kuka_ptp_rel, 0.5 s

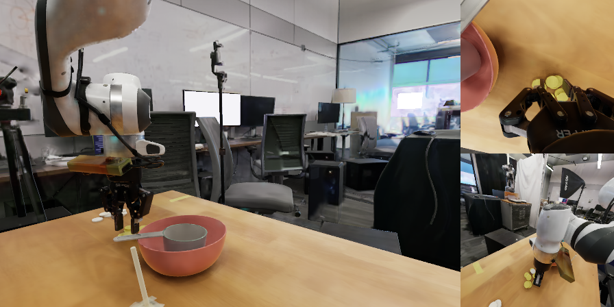R joints -31 56 58 -115 -64 129 39, 509 248 30, -4 -1 -100, -43 90 1, 40. Camera 260 -366 285, 69 71 -14, 72 -69 -2

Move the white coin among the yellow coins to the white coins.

PTP_REL {A1 0.12, A2 -2.30, A3 -0.47, A4 2.14, A5 4.27, A6 -0.11, A7 12.23}
GRIP(39.3)
